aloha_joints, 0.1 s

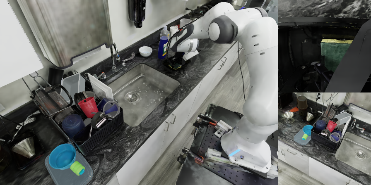R joints -35 47 -8 -95 17 149 -37, 529 -482 20, 14 -6 -99, 33 94 -1, 60. Camera 219 557 784, 37 -59 -72, -84 -54 0
[-0.611, 0.818, -0.147, -1.655, 0.294, 2.594, -0.638, 0.72]

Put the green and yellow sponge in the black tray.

[-0.622, 0.820, -0.137, -1.655, 0.309, 2.608, -0.661, 0.23]
